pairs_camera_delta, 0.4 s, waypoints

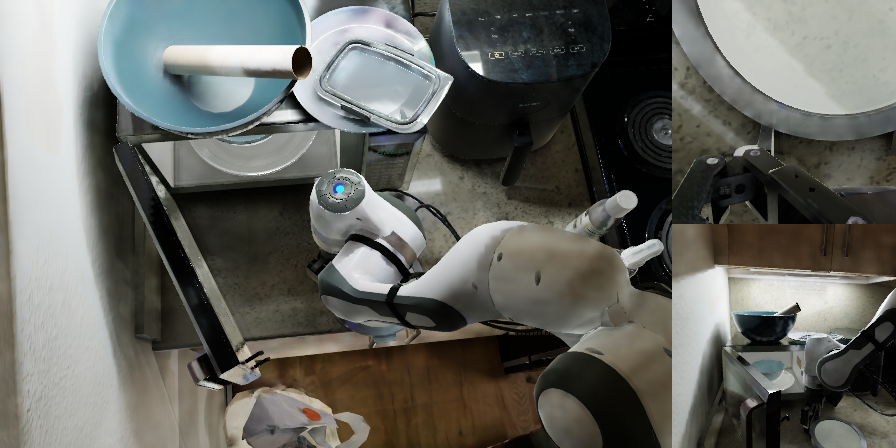R 2 61 1154, -1 31 95, -63 74 -25, 79. Camera 1126, 0 -29 -96

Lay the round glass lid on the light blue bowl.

position x=+25 y=+21 z=-11 rotation rx=+1.0 ry=+1.2 rz=+1.9 grip=+1
